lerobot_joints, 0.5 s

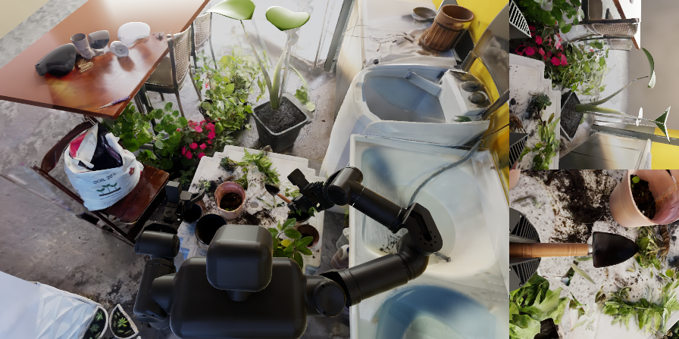R joints 66 -109 -75 -125 -108 63 -10, 400 -200 202, 29 34 -90, 74 -68 -2, 15. L joints 1 9 9 -156 16 77 -4, 476 221 258, 94 -16 -29, -17 -99 0, 94. Camera -151 -20 1257, 57 -2 -82, 1 -100 3
{"right_j1.pos": 66.1, "right_j2.pos": -108.6, "right_j3.pos": -75.2, "right_j4.pos": -124.9, "right_j5.pos": -108.2, "right_j6.pos": 63.0, "right_j7.pos": -9.8, "right_grip.pos": 16, "left_j1.pos": 1.5, "left_j2.pos": 8.5, "left_j3.pos": 8.8, "left_j4.pos": -156.4, "left_j5.pos": 15.7, "left_j6.pos": 77.2, "left_j7.pos": -3.6, "left_grip.pos": 100}

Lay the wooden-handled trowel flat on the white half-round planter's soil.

{"right_j1.pos": 71.4, "right_j2.pos": -87.0, "right_j3.pos": -79.5, "right_j4.pos": -136.6, "right_j5.pos": -96.3, "right_j6.pos": 64.0, "right_j7.pos": -3.6, "right_grip.pos": 0, "left_j1.pos": 1.5, "left_j2.pos": 8.5, "left_j3.pos": 8.8, "left_j4.pos": -156.4, "left_j5.pos": 15.7, "left_j6.pos": 77.2, "left_j7.pos": -3.6, "left_grip.pos": 100}
